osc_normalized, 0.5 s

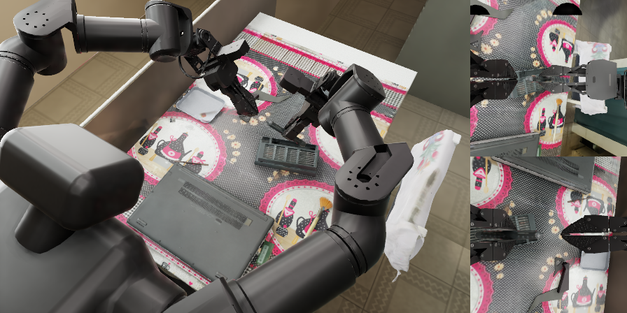R 584 -103 131, -7 38 -92, 99 17 0, 17. L 564 9 173, 11 -64 -76, -99 -17 0, 3. Camera 9 -286 933, 45 28 -85, 54 -84 0

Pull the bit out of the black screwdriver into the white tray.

[0.000, 0.000, 0.000, 0.000, 0.000, 0.000, 1.00, 0.082, 0.301, -0.138, 0.203, -0.007, 0.137, 1.00]
